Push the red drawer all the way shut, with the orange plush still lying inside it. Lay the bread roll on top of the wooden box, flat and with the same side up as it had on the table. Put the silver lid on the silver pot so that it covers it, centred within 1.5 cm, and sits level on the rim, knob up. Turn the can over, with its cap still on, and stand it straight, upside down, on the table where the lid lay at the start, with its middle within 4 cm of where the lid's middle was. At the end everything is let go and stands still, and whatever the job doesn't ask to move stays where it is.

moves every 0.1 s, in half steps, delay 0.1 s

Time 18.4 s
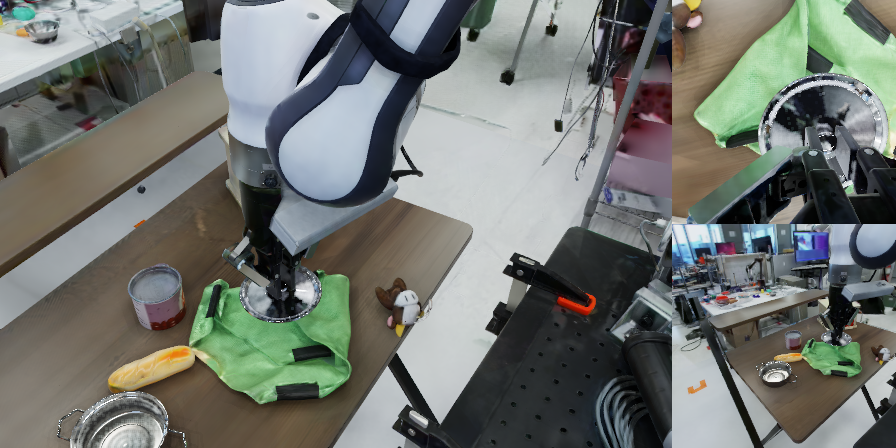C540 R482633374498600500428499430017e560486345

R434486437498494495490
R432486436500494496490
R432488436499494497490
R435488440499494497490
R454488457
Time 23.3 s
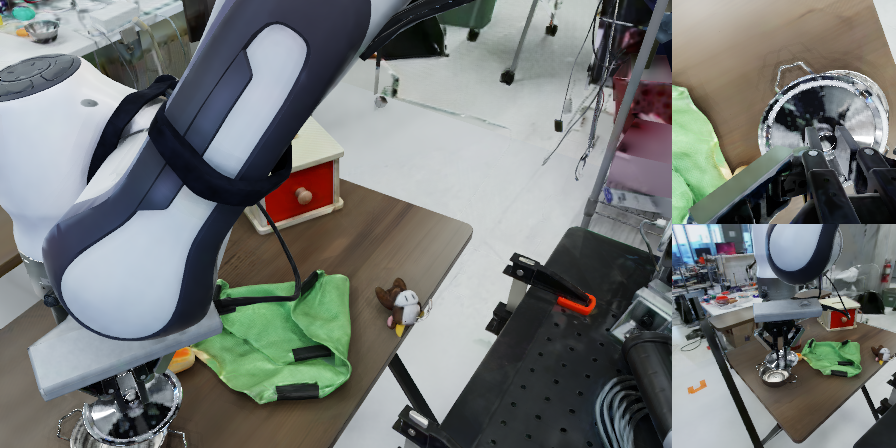C540 R448635339499600498412498452017e542497330

R468538499503522497490
R472538500503516497490
R477538500503510497490
R478536501503508497490
R480536501503506499490
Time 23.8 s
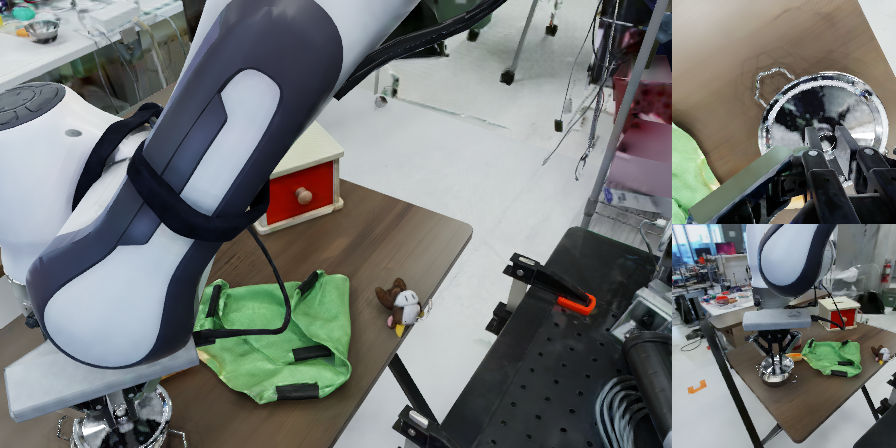C540 R446640338499600498409498458017e540502329

R482536502503506499490
R484532503504506500490
R484530503504506500490
R482528504504506500490
R482522504504504500490
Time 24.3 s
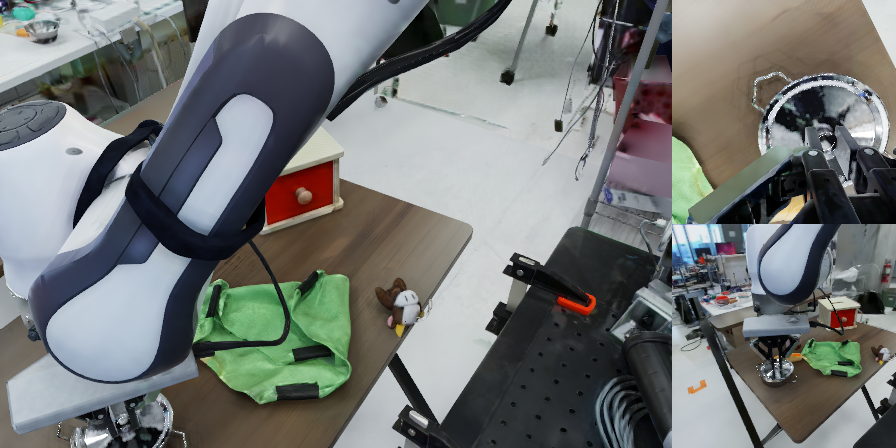C540 R446643338500600498409499458017e538504329

R482520504
R483518505
R485516505
R485516505504504500490
R488516504
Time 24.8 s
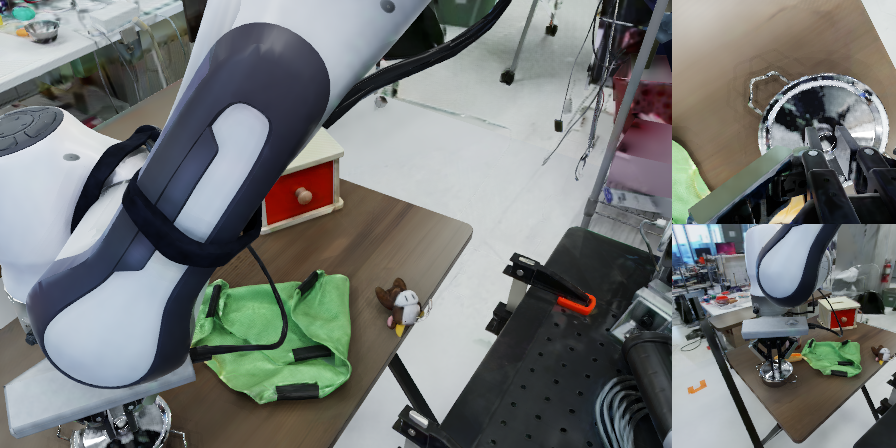C540 R445644338500600499409499459017e538505328

R490512503
R495508502
R499502504
R503502503
R508502503
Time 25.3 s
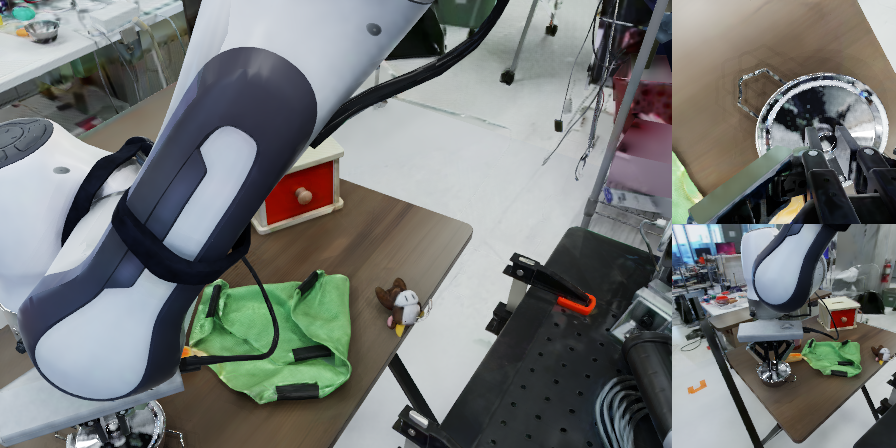C540 R442645338499600500408499460017e536507327

R508502503
R508502501
R508500501
R508500501
R506500500
R506500500
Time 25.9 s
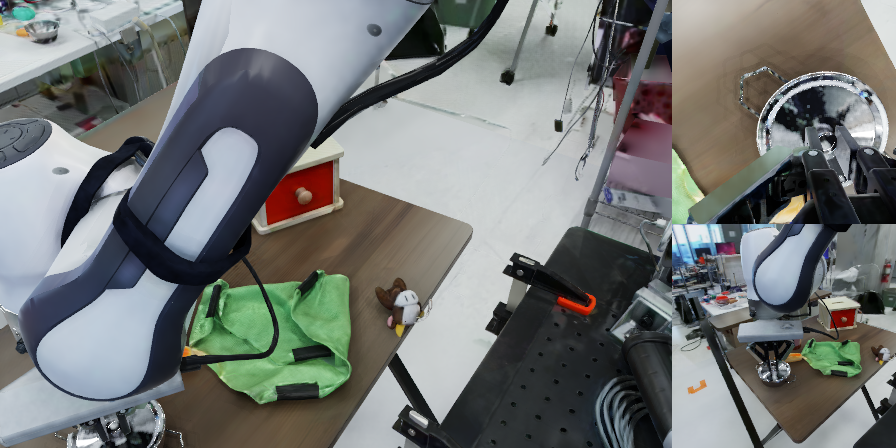C540 R443645338499600500408500460017e536507327

R506500500
R504500500498500499515
R504500500498500499515
R504500500498500499515
R501500498499500502507
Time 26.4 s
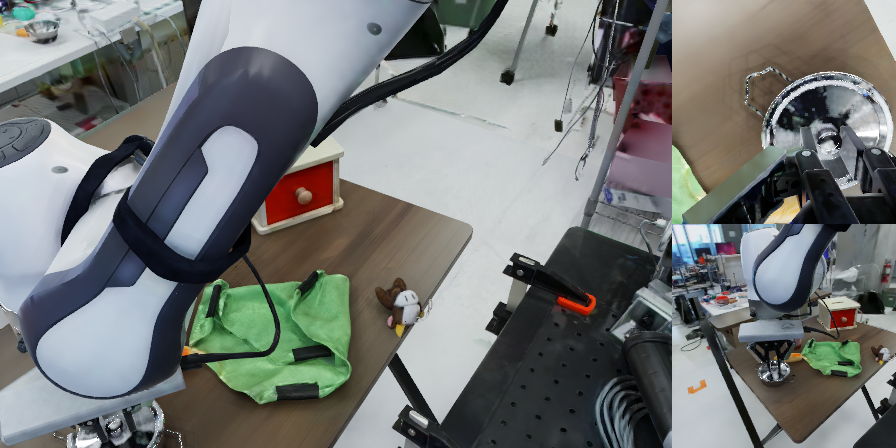C540 R444645339501600500408501460032e536507327

R498500495
R498500495
R498500495
R498500495
R498500495
R498500495
R500500496
R502474507493508502500
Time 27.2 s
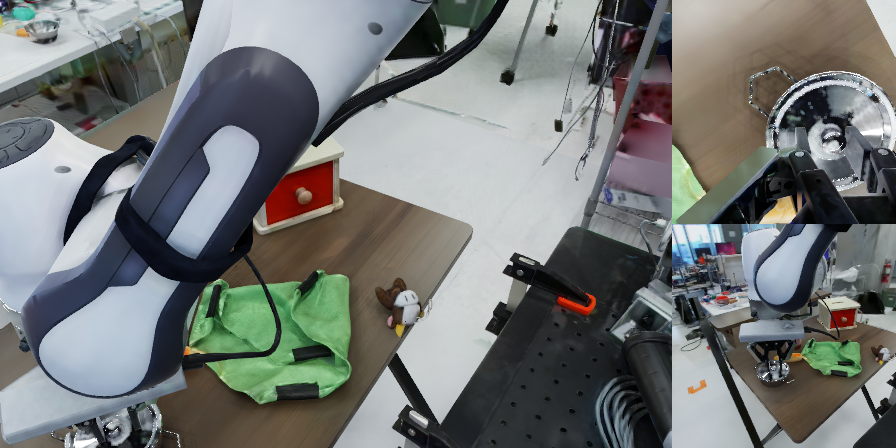C540 R443645339500600500408500460032e537507328

R504450518487514501500
R505442527478526502509
R503438537471534502509
R507446543468538501513
R510456547464538499506
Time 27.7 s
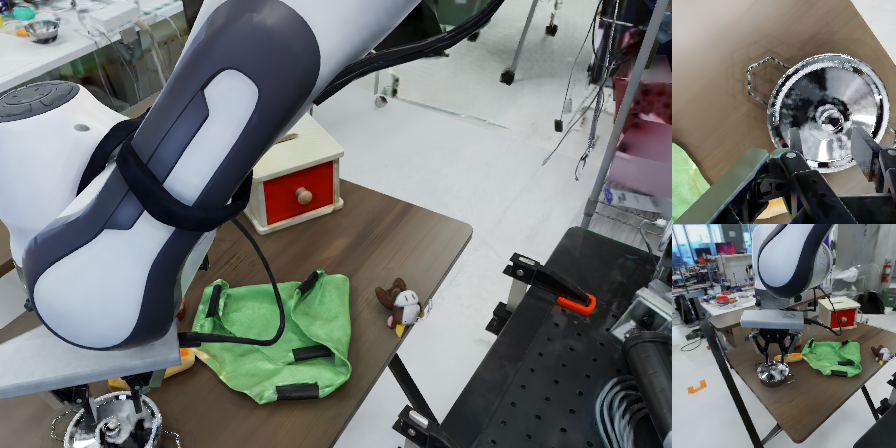C540 R443640343496599489403493476042e540505334

R510464553463536501510
R508468558463536501506
R506472570463536501510
R502476580463536503506
R496482586463534503510
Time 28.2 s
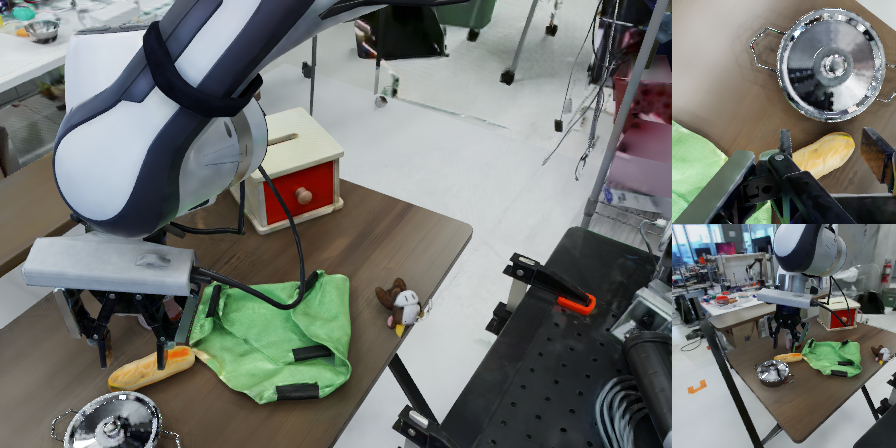C540 R447637355490595472401490503059e546505346

R492486591464534506506
R486490574468526505500
R483492575468526505506
R481494574468528505506
R478492558473522505500
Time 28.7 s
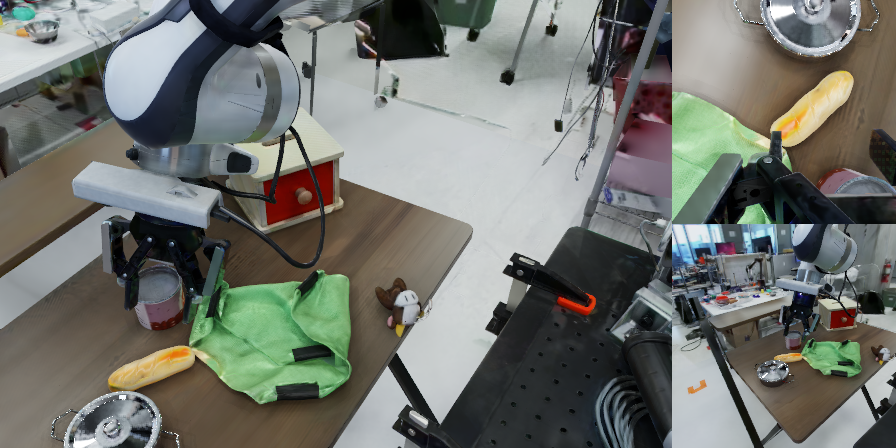C540 R449636371481589459403491525071e552510356

R480492559472524507505
R480492554472524507505
R478492547472522507500
R480492544472522507506
R480492537473522505506
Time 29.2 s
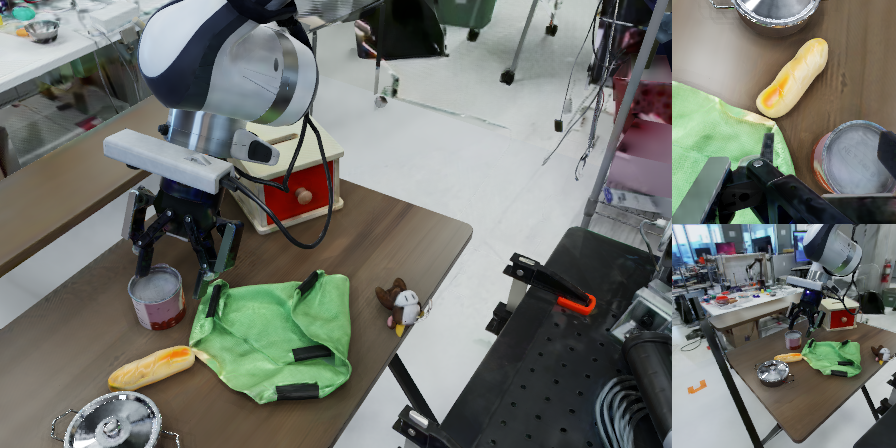C540 R449637381472583451408493539077e555516362

R479492533475522505500
R481490529477520504500
R482488521482514504500
R482488519482516504506
R481488516480518503506
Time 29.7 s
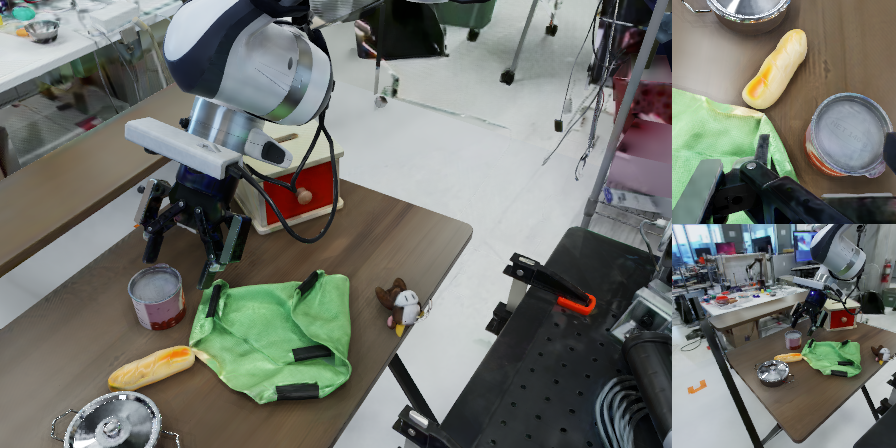C540 R449638385466578447413495550083e557521366

R482490519477520504500
R483492522477520504500
R485490518482516504500
R486488514486510503500
R484484509489506502500
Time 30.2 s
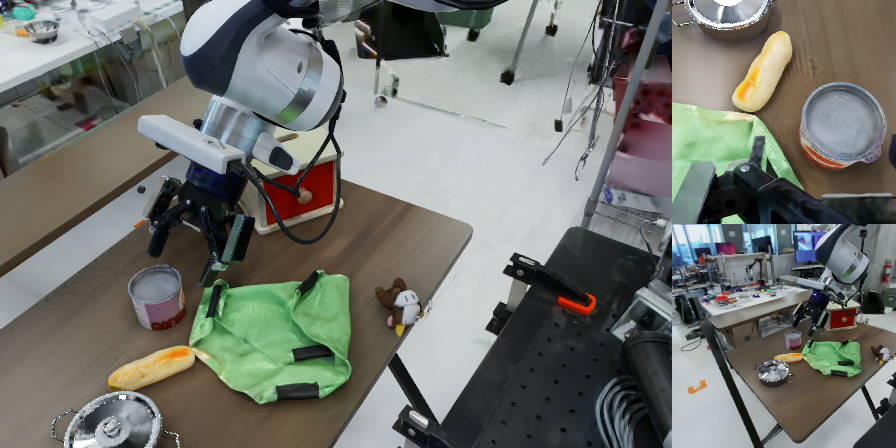C540 R449640387460573445419499558088e559524368

R483482506490504503500
R483482505492502504500
R485482505493502502500
R489486507495502502500
R491492507
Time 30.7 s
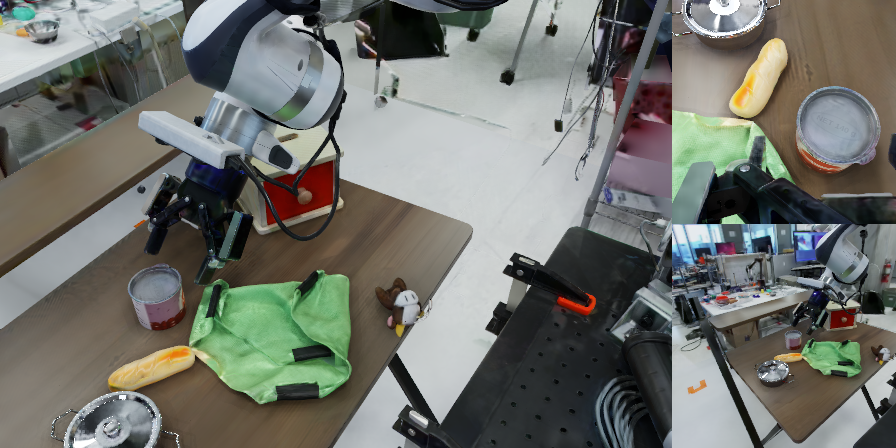C540 R448638388458571444419500559088e559525368

R494498504
hold
R500504500
hold
hold
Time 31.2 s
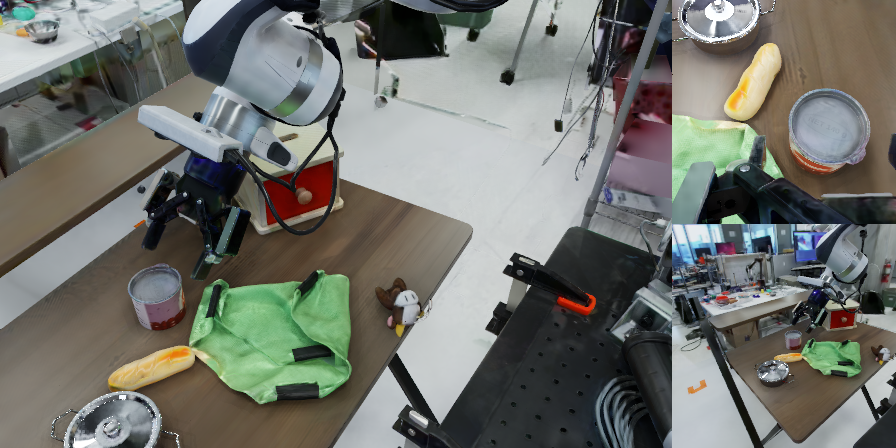C540 R447638388457570443420500560088e559526368

hold
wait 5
R492514499
R482530498
R479540492
R478550490
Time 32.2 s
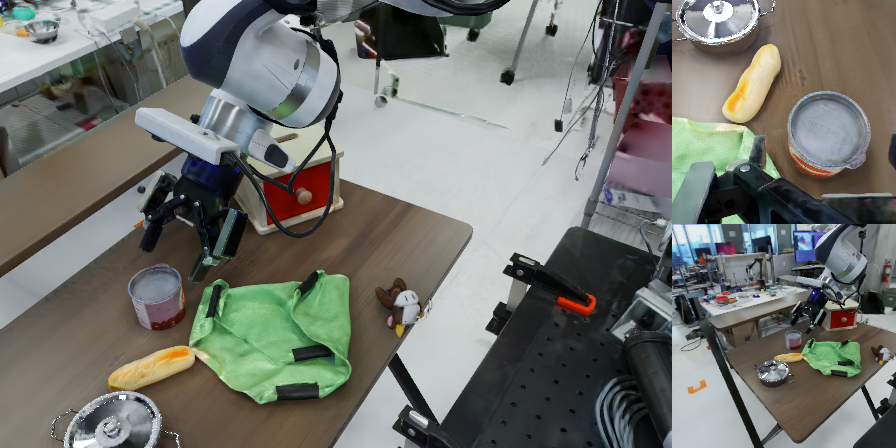C540 R445639387458570443420500559088e558528368

R481552487
R483550489
R481548493
R482546496
R484542498
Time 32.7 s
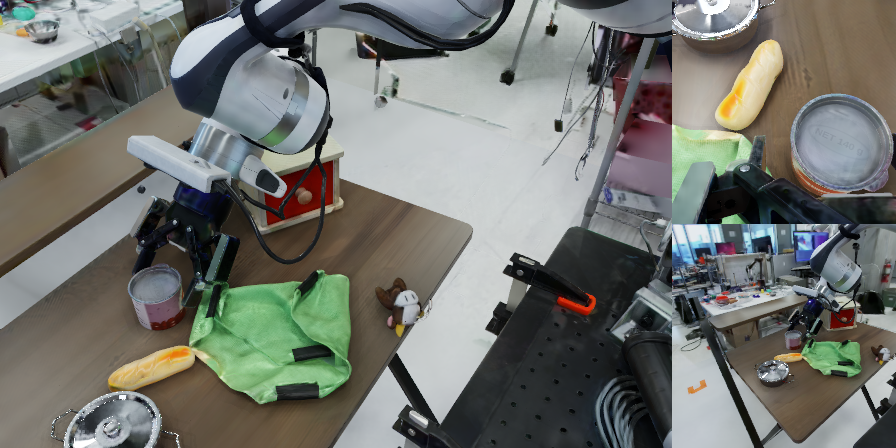C540 R443646383458570442419501559088e555534366

R485538499
R487532501
R490526505
R491520507
R494516511
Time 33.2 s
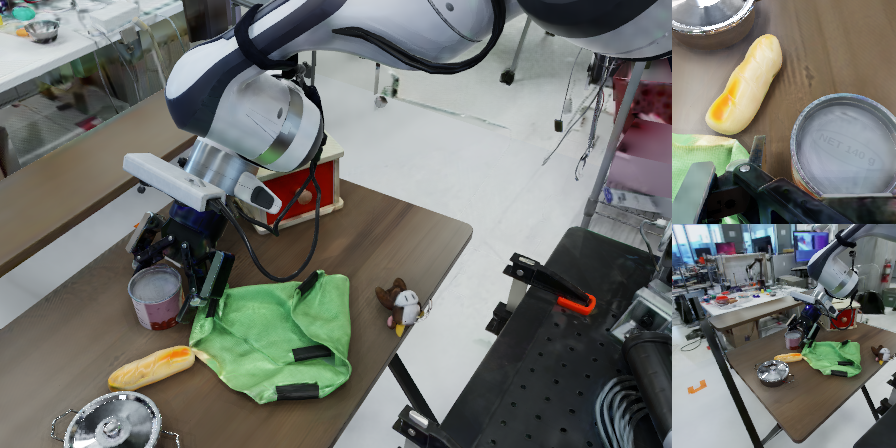C540 R441650381458569441419501559088e554538365

R496512511
R497512509
R497512508504500500460
R498512506503500499460
R499510504503500499460
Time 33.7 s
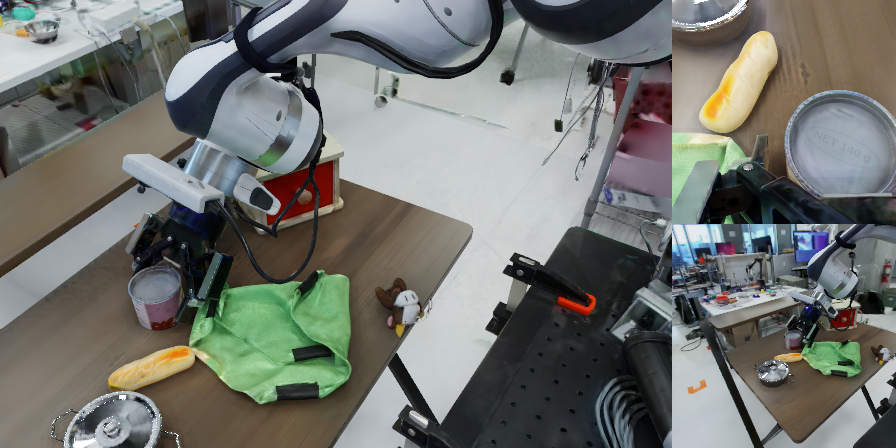C540 R441651382458570442419500559075e553539365

R499506504503500499460
R501502503501500498460
R502502501501500498460
R502502501500500500460
R502502501500500500460
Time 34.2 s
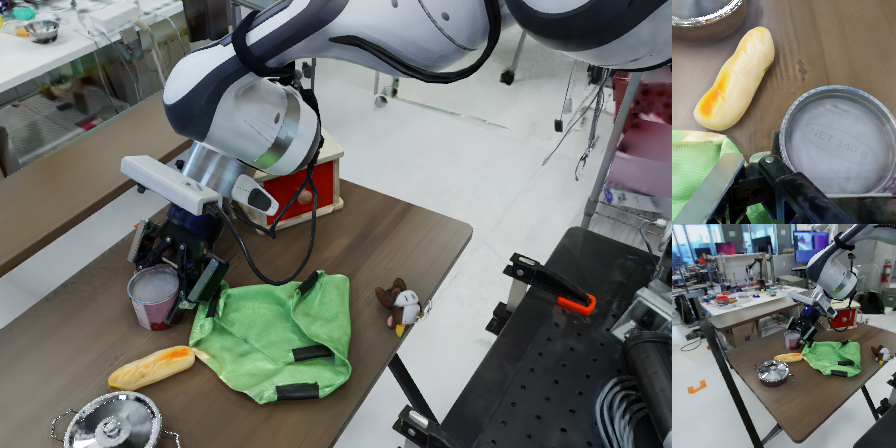C540 R440651383458571443419500559064e553538364

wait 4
R511464504503500497490
R521424508507502494490
R549402518518504481490
R578384520526506471490
R604390519532506461490
R620404515536508456460
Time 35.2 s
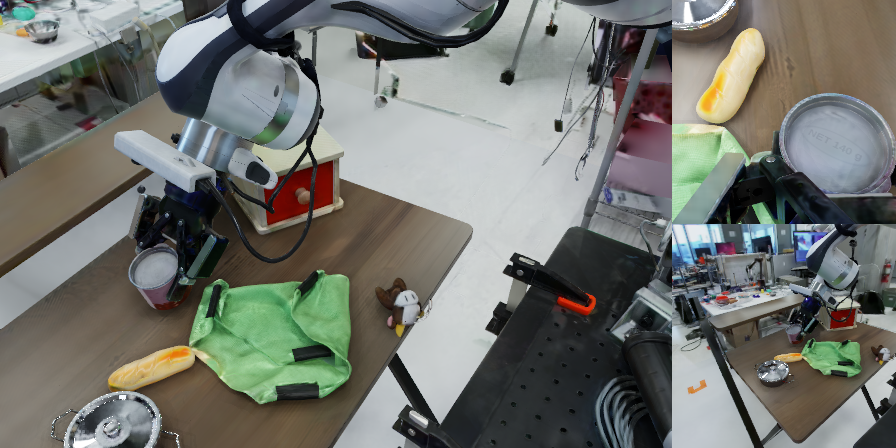C540 R444641389462580452422500562063e554527363

R602434501526506465460
R605450498524506469460
R610462502524506469490
R607470505523506472490
R612470509523506472490
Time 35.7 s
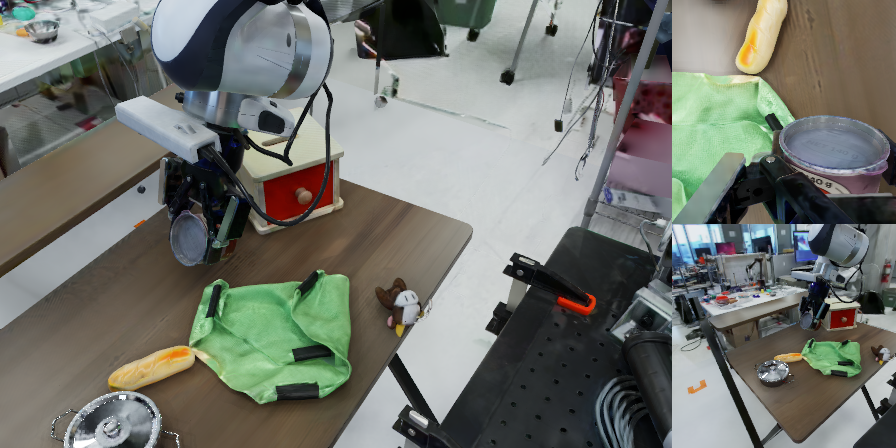C540 R458634394478593469425504566063e554507357

R614470510522506474490
R617470513522506474490
R621472513523506472490
R621476513523506472490
R616478509522506474490
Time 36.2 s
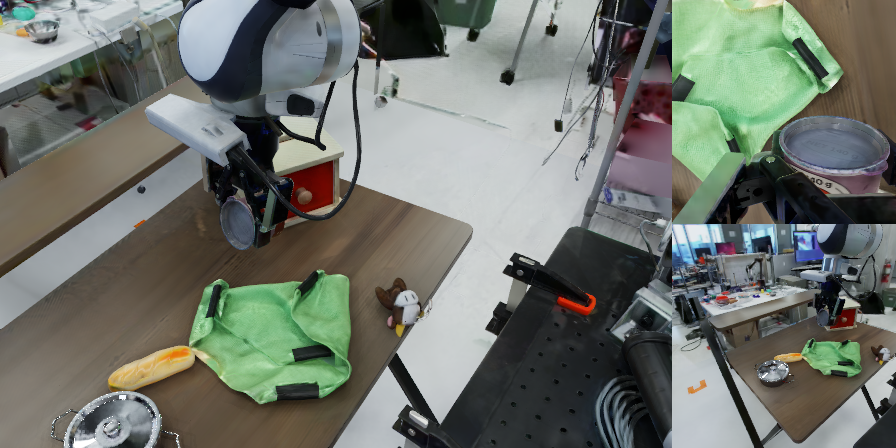C540 R474632401493599485428505569063e555498351

R614480508522508474490
R616482509522508474490
R611482507522508476490
R612484507520506475490
R614488508520506475490
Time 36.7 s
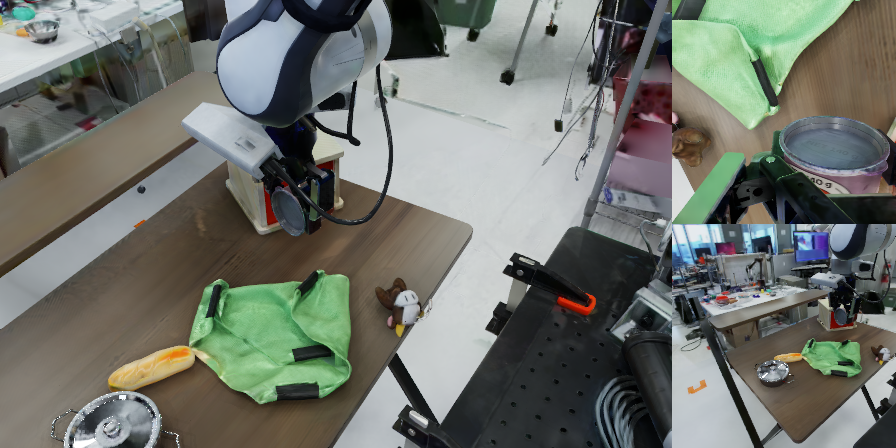C540 R491632408509600501432505573063e554492344

R614490508519506477490
R614496508522508476490
R614502508522508474490
R604504502520508475490
R599514503522508474490
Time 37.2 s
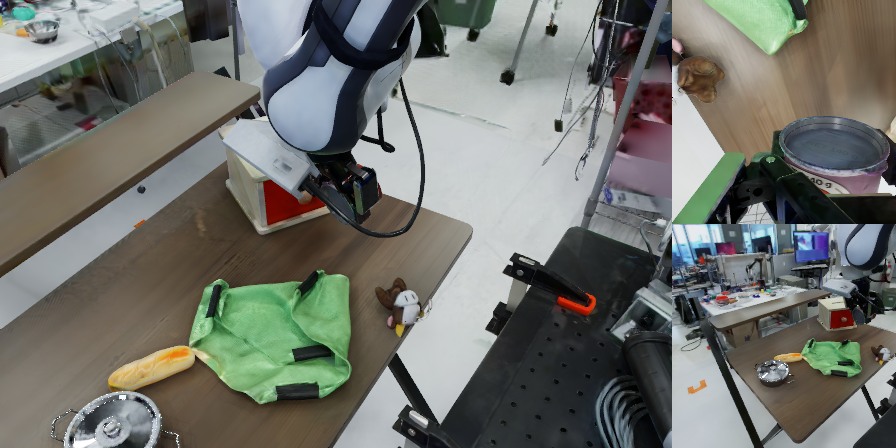C540 R508632414526595517436504576063e551491338

R600526507526508471490
R582528503520508475490
R581544505520508475490
R577548505520508475490
R578550510520506475490
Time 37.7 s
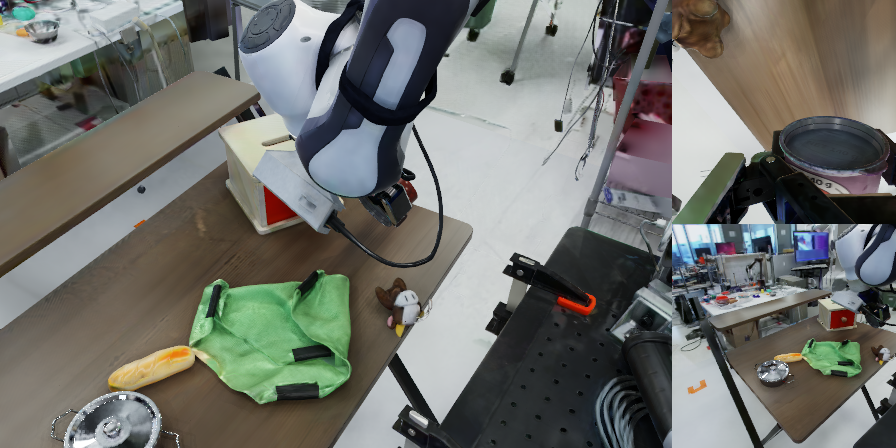C540 R521637417541586530440501580063e545495333

R569548509517506478490
R557544506511504483490
R545538506507504488490
R538530506506504489490
R535524504503504492490
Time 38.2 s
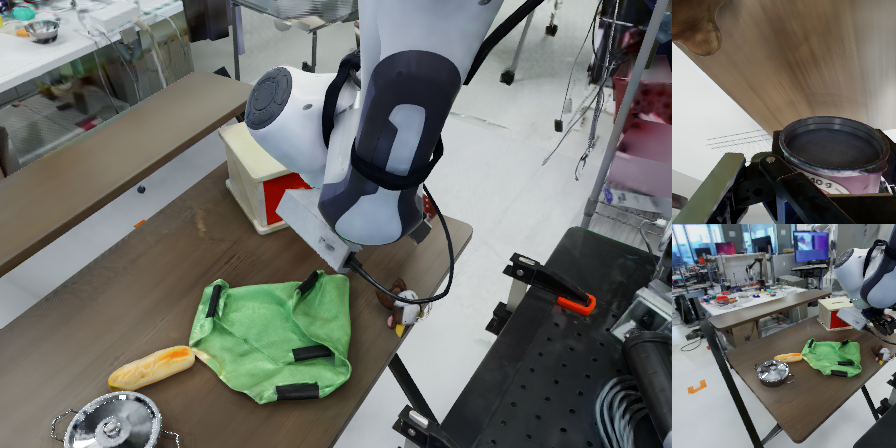C540 R529644419551578537442499581063e539504329

R532522501503504492490
R530520500501502492490
R530520498501502492490
R533520497501504492490
R531516497500504494490
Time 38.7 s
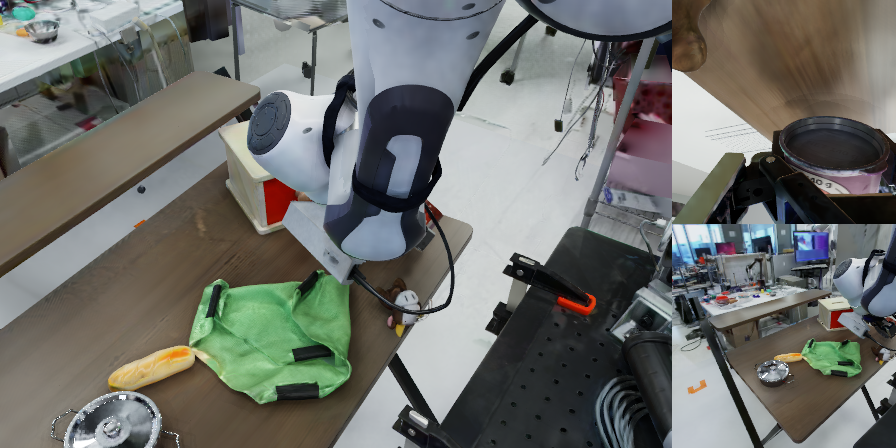C540 R531647421553575540442498581063e536508329

R527510495498504495490
R525506495
R524502494
R524502492
R523502489495502496490
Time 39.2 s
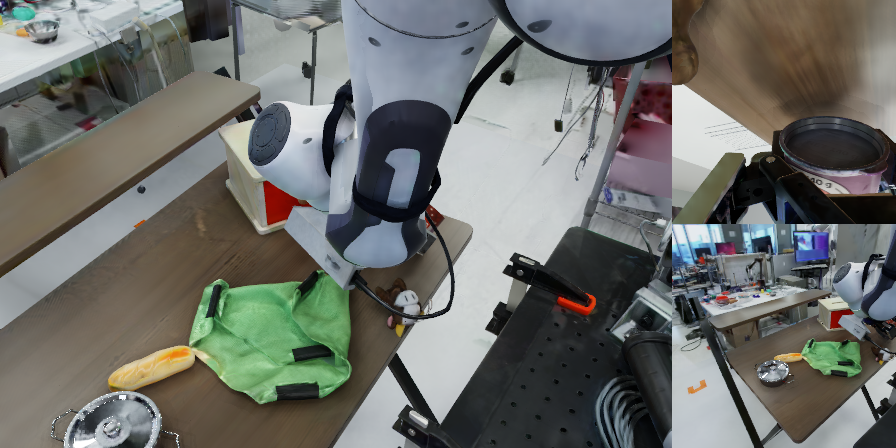C540 R531648422554574541442497581063e536510328

R523502489495502496490
R521502489
R516500491
R509498493
R504496495
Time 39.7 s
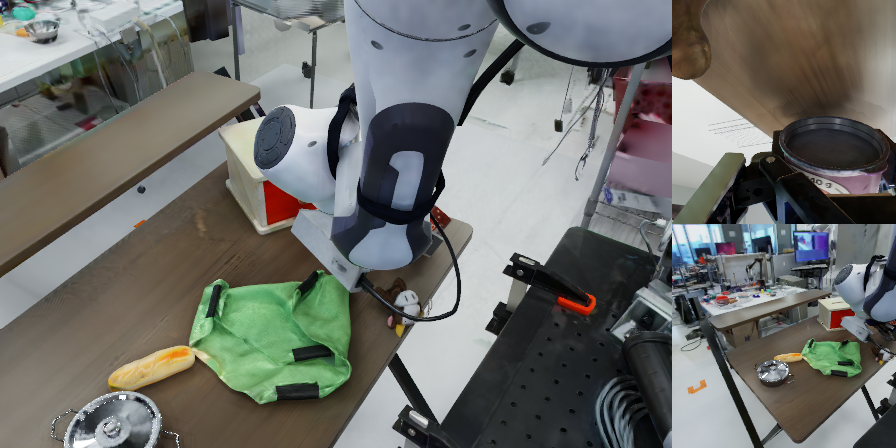C540 R534649421556573540443499582063e536510329

R500496496
R498496495
R496496494
R496496494
R498498495
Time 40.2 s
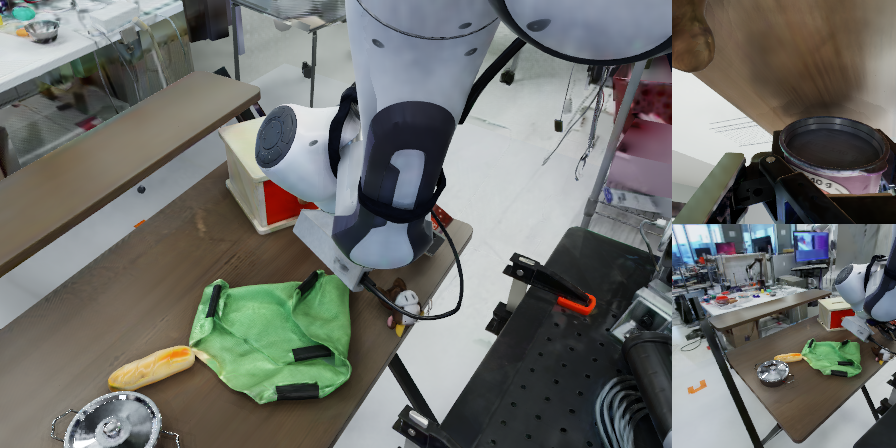C540 R534648421556573539442500582063e536510329

R500500496
hold
hold
hold
hold
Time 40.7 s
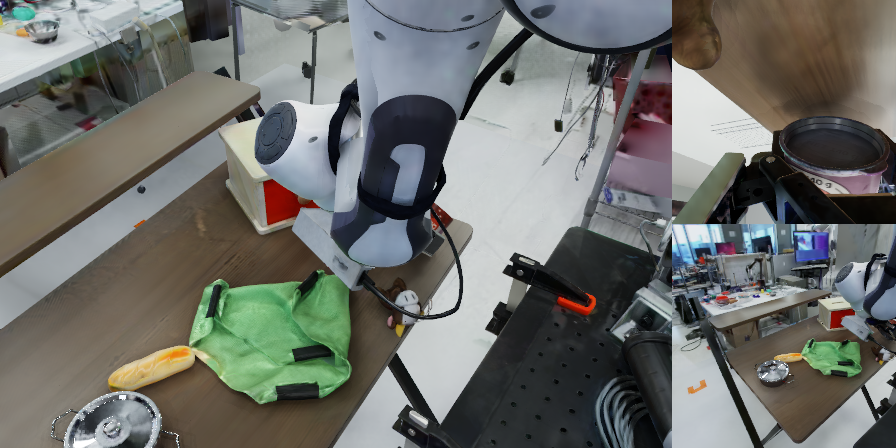C540 R534648420556574538443500582063e536509329

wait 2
R499500502502500501525
R499500502502500501525
R499500502502500501525
R499500502502500501517
R499500502502500501509
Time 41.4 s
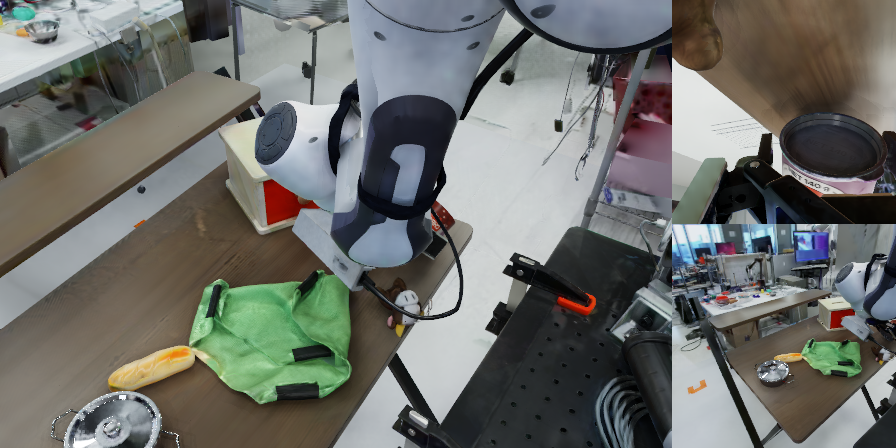C540 R534648420556574538443500582087e536509329

hold
hold
hold
hold
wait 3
R496500499491500514500
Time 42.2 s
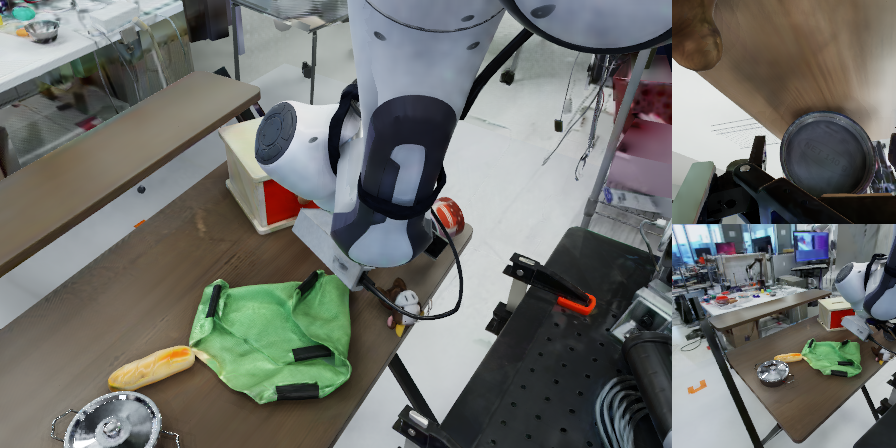C540 R534648420556574538443500582087e537508330

R494500498481500529500
R495500496472500541500
R498498493464502546500
R498496489460500549500
R492494486460500551500
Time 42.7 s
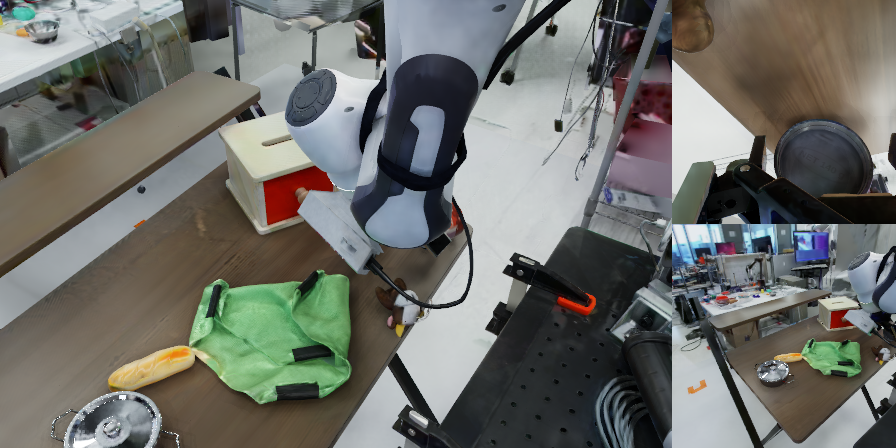C540 R533650421539587529443498582087e544502338

R489492483460498551500
R489492483462498552500
R488492485464498551500
R490492486464498551500
R490494488466496551500
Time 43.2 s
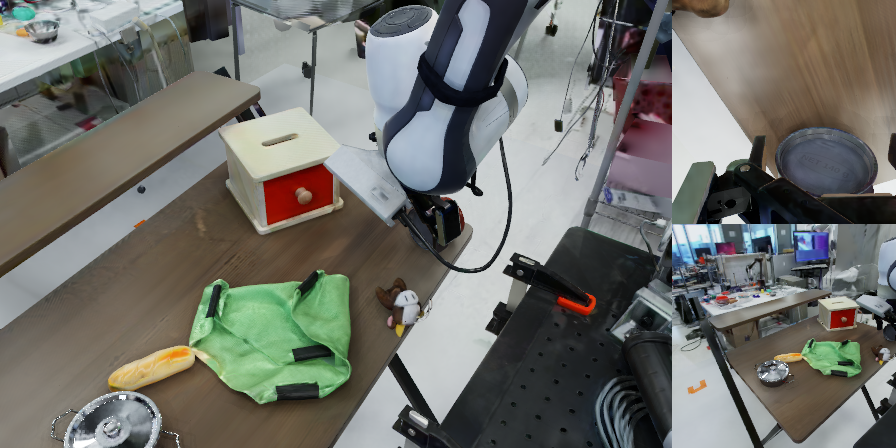C540 R532650419510599507445500583087e564494356

R489496490466496551500
R489496490467498550500
R488498491467498550500
R487502489467498550500
R483508487464498551500
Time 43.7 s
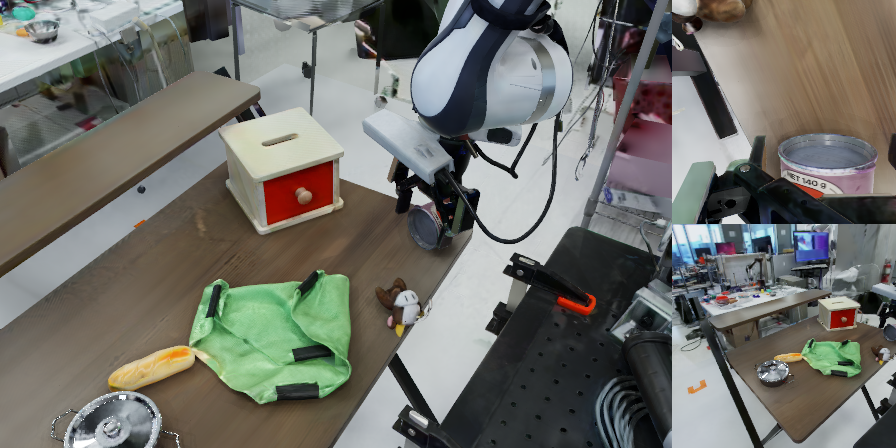C540 R532648418481597488444499583087e589495370

R482510491463498553500
R477510498463498553500
R473510503463500554500
R470508506463500554500
R470506506462502556500
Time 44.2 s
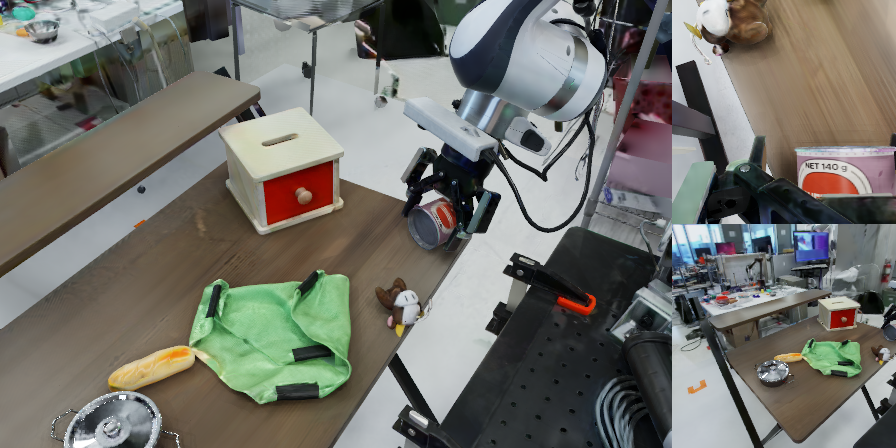C540 R532648415456584468443501582087e611504378

R469504508464502557500
R471504510473502545500
R474504514484502532500
R474502512490502520500
R476500508493502512500
